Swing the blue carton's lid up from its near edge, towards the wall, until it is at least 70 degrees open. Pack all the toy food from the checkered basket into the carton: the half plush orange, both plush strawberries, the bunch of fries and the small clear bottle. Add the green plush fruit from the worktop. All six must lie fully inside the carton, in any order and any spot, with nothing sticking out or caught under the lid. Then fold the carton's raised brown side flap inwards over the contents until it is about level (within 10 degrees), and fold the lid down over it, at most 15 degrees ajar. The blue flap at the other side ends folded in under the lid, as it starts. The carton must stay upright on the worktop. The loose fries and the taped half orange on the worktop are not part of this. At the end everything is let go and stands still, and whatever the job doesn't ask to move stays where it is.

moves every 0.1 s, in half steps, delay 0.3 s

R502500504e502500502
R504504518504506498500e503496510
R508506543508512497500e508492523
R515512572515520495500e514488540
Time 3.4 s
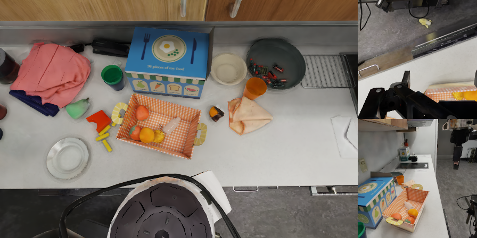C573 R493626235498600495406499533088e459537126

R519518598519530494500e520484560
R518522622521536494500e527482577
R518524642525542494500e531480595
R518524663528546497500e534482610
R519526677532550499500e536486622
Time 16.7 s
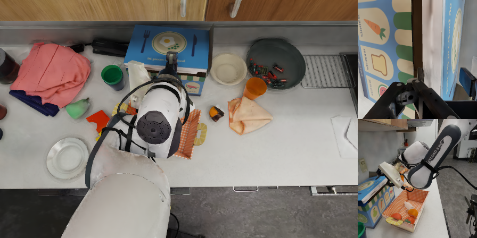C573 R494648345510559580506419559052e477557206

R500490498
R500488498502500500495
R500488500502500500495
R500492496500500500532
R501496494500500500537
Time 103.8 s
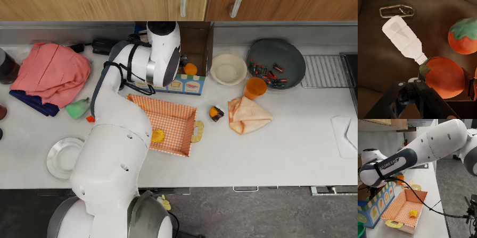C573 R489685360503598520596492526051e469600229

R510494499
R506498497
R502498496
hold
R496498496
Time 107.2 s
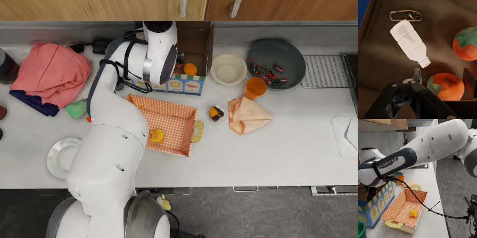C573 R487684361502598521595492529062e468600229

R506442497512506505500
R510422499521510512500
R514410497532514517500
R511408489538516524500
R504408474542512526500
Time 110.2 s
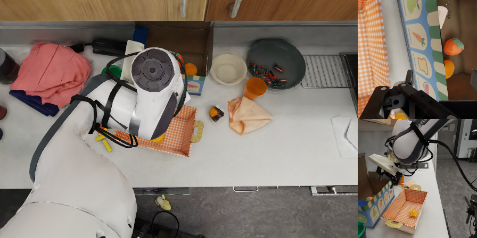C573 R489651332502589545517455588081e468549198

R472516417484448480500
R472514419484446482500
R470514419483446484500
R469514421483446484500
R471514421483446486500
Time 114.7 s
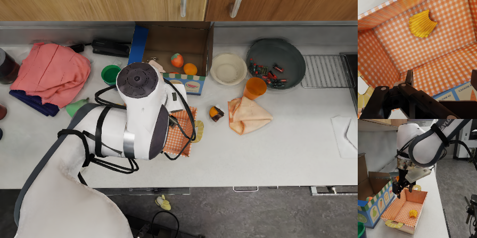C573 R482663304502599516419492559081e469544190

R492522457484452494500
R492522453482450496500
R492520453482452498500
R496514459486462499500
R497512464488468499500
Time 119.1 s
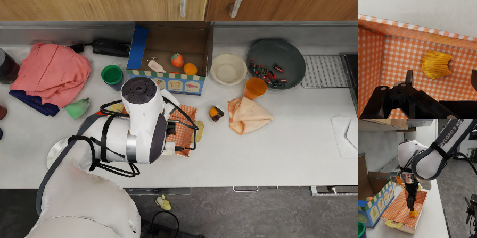C573 R478681291500600498400500502081e471548196

R499542512
R499534512
R499530512
R499528514
R499530514
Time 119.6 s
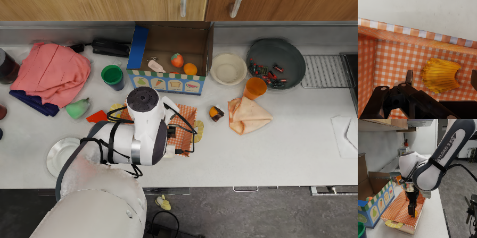C573 R478691291500600498400500502081e471552201

R499528514504502500494
R499526514504502500494
R499522514504502500488
R499518512502500500494
R499514512502500500488
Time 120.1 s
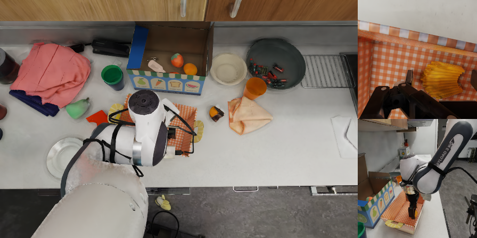C573 R478695291500600498400500502077e471553203

R499512512502500500494
R499510512502500500494
R501510512
R501510512
R501508510
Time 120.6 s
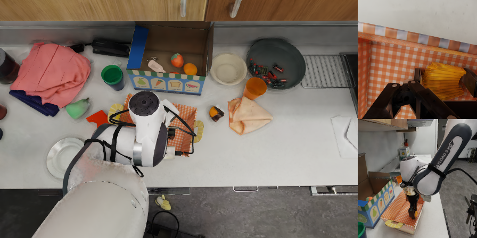C573 R478696291500600499400500503062e471554204

R499506508
R499506506
R500506504
R500506502
R500506502500500500493
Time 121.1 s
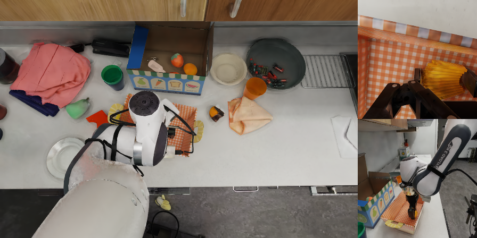C573 R478696292500600499400500503062e471555204

R500506500500500500493
R500506500500500500493
R498506496
R498506496
R498506496
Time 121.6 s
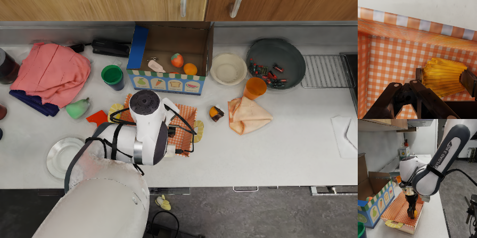C573 R478696293500600500400500503059e472555205

R498506496
R498506496
R498506496
R498506496
R498506496500500500460
R498506496
R498506496
R498506496
R498506496
R498506496
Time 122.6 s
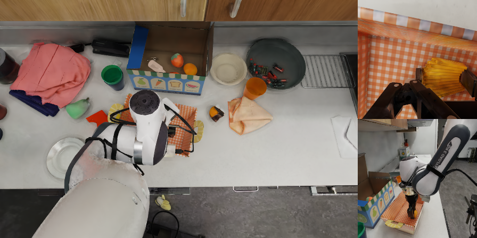C573 R478696293500600500400500503059e472555204

R498506496
R498506496
R498506496
R498506496
R498506496
R498506496
R498506496
R498506496
R498506496
R498506496
R498506496
R498488496
R498472496
R500444502502506500490
R499416506502512500490
R502404516506526501490
R504400518510540499490
R506406521512550499490
R506414521512554501490
R506420523514554501490
R503422528516554502490
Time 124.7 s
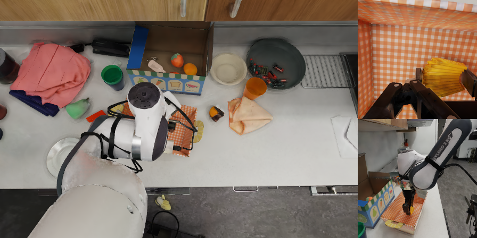C573 R478687298499600505401498514059e471552202

R503424530518556504490
R503422532518556506490
R503422534517554508490
R505420535517554508490
R505420537519554508490
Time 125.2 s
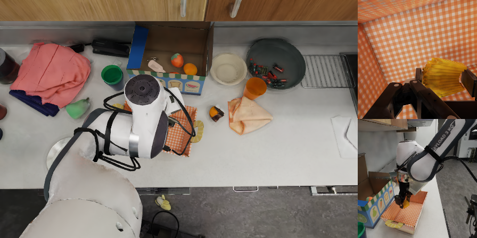C573 R480677306500599515411493545059e470550198

R504422539521554510490
R502422538521552512490
R502424540521552514490
R504422543523550516490
R504422545523550516490
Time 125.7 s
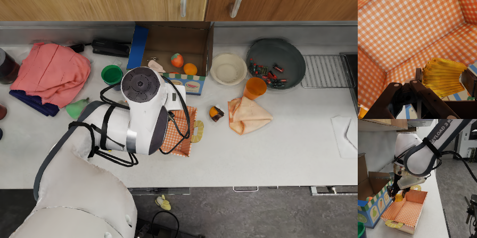C573 R481668315501596527431481570059e469549197

R504422547522550518490
R503424549524548518490
R503426553524548520490
R505430557526546523490
R506434563526546525490
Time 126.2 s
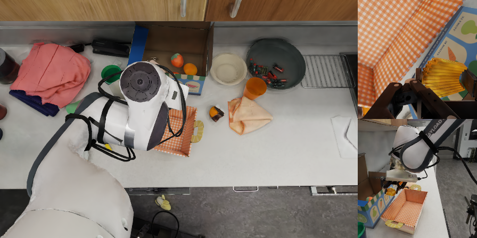C573 R482658325501592540457464583059e468548197

R507440569526544525490
R507446577526542527490
R506452585528542527490
R505460593527540529490
R502468601527540531490
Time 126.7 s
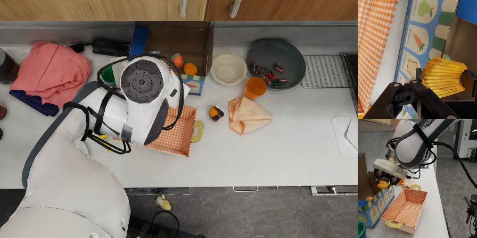C573 R484648336502584554487446583059e467549198

R504480605525538533490
R507488611525536533490
R507490593520528526490
R507500593516524524490
R505508595512522523490
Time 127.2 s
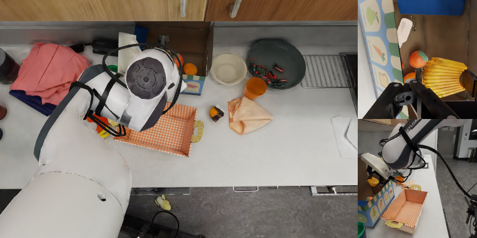C573 R486645351502575566518434573059e467556206

R500510600512522525490
R497528592506518523490
R492546582500514518490
R491556571496510516490
R493534554497508512490
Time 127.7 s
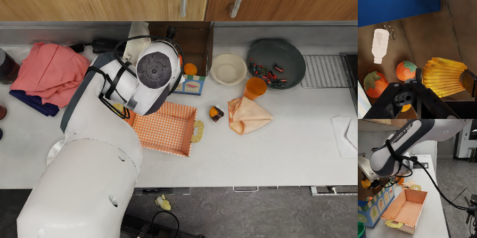C573 R488651366503570571538433564059e468569216

R488536541491504507490
R483542531481500506490
R480544524477498506490
R477548514470498503490
R477548506464496503490
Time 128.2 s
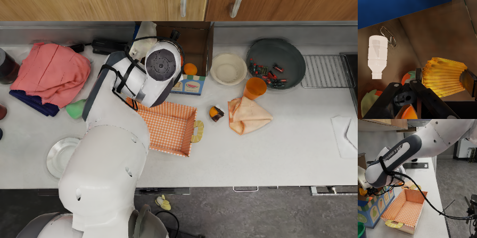C573 R489666374501573568547440564059e469584225

R480532504468498499490
R484520502472500499490
R488512499476502498490
R490510495478502498490
R494504495480502496490
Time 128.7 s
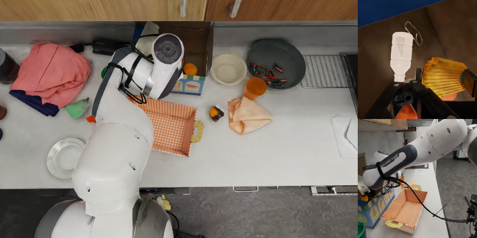C573 R486679373494586551549458576059e469594228

R496498496482502494490
R500490500488502495490
R502486500489504493490
R502486496489504493490
R503488494486504495490
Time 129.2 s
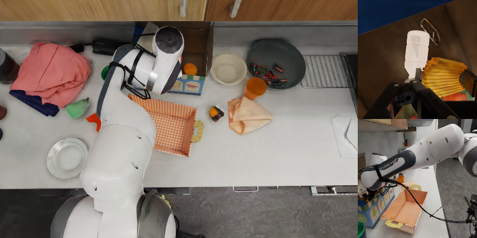C573 R484686371491591540550470581059e470602230

R503488494488504495490
R504486496491504493490
R506484501493504491490
R504482500495502491490
R504482500495502491490
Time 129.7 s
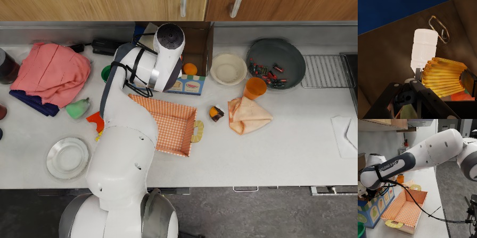C573 R483688369489593535551475582059e471606230

R504482500495502491490
R504482498495502491490
R504482500497502492490
R502484502499502494490
R500490500
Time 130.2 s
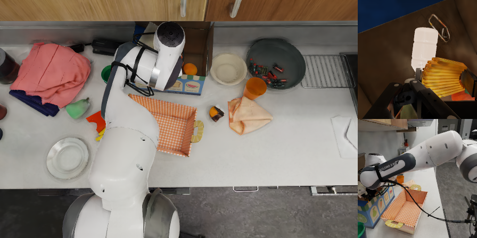C573 R483688369490594533551476583059e472608230

R496496500
hold
hold
hold
hold
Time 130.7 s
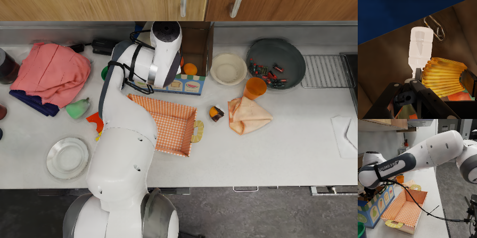C573 R484686370493594533551475582059e471608230

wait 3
R502500498500500500514
R502500498500500500511
R500500498500500500511
hold
hold
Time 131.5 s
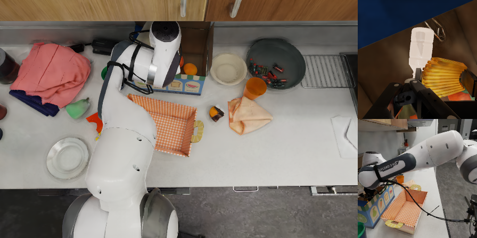C573 R484686369493594533551475582062e471608230

hold
hold
hold
R500496500
R500496500
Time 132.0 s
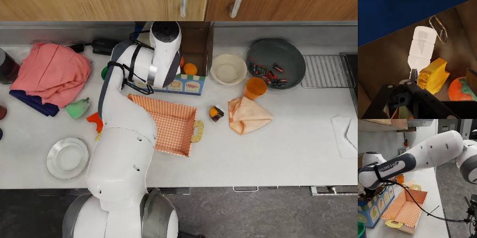C573 R484686369493594533551475582070e471608230

hold
R500496500
R498496500
R499478494
R501462490502500500500
R504444500514502499500
R507434511524504498500
